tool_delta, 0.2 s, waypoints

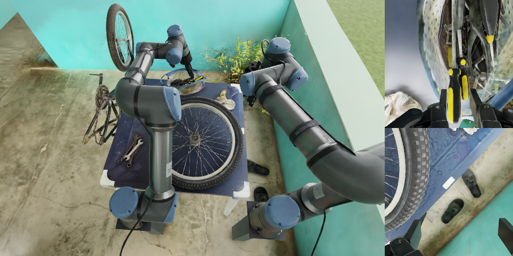R 308 777 636, 0 100 0, 77 0 64, 88. L -10 897 946, 26 97 3, -22 3 97, 28. Camera 1049, 0 85 53, 100 1 0

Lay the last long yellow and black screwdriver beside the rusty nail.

R500500500500500500499 L504501523500500499499
